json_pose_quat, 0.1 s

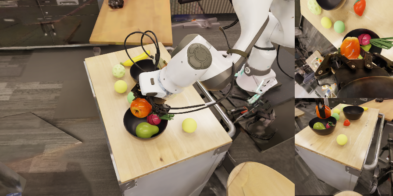R 676 101 116, 31 -39 -87, -49 72 -50, 73. Camera 843 557 728, -25 -60 -76, -92 38 0
{"arm": {"position": [0.676, 0.101, 0.116], "rotation": [0.091, -0.291, 0.922, -0.240], "gripper": 0.073}}

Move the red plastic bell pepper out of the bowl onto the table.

{"arm": {"position": [0.679, 0.102, 0.117], "rotation": [0.091, -0.290, 0.922, -0.241], "gripper": 0.033}}
